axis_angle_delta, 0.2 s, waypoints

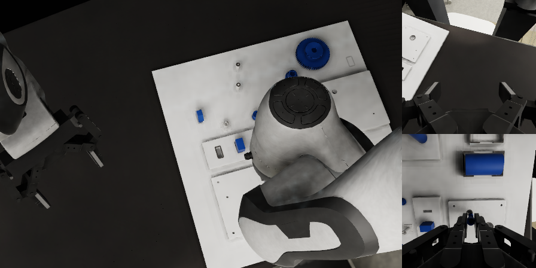R 325 -164 63, -4 1 -100, -99 16 4, 12. L 420 119 189, -46 -12 -88, -26 97 0, 85. Camera 168 33 1017, 28 -13 -95, -42 -91 0

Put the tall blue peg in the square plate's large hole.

right position: 0.2 0.0 -0.4; rotation: -0.37 0.87 0.33 1.6; gripper: 0.0
left position: 0.0 0.0 0.0; rotation: -0.56 -0.56 0.61 0.1; gripper: 8.5
